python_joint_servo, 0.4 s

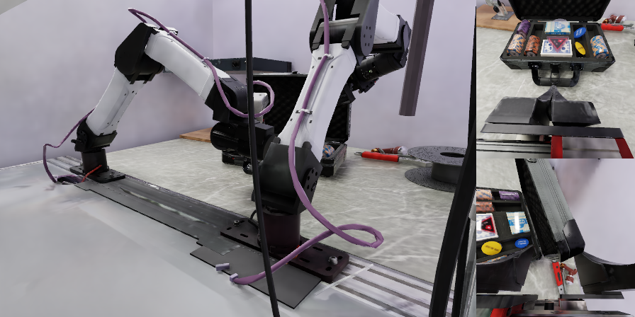R joints 1 128 121 -39 -63 -70, 547 -163 208, 29 90 -33, 90 -14 41, 87. L joints -78 136 102 -67 -76 -100, 240 -80 67, 94 24 -24, 24 -97 -1, 0. Camera -373 -551 264, 73 64 -26, 66 -75 -1
right.servo_j([0.011, 2.240, 2.104, -0.689, -1.098, -1.220])
right.gripper.move(0.087)
left.servo_j([-1.366, 2.368, 1.788, -1.175, -1.322, -1.747])
left.gripper.move(0.000)

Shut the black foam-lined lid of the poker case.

right.servo_j([0.048, 1.904, 1.715, -0.719, -0.891, -1.630])
left.servo_j([-1.366, 2.368, 1.788, -1.175, -1.326, -1.747])
